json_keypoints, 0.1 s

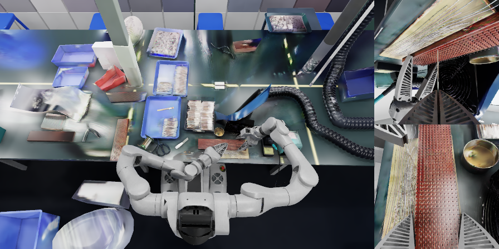R 450 -300 26, 1 43 -90, 100 -3 0, 76. L 411 -201 107, 64 -69 -33, 74 68 1, 0. Camera -110 17 1393, 46 2 -89, 1 -100 -2
{"right": {"points": [448.6, -351.2, 134.7, 401.8, -299.0, 26.1, 497.8, -301.4, 26.0]}, "left": {"points": [333.8, -117.4, 146.9, 418.0, -193.8, 107.1, 403.2, -207.3, 106.9]}}

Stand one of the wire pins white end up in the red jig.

{"right": {"points": [448.6, -351.3, 134.9, 403.7, -299.1, 26.3, 495.9, -301.5, 26.2]}, "left": {"points": [334.4, -118.9, 146.6, 418.4, -195.6, 107.1, 403.7, -209.1, 106.9]}}
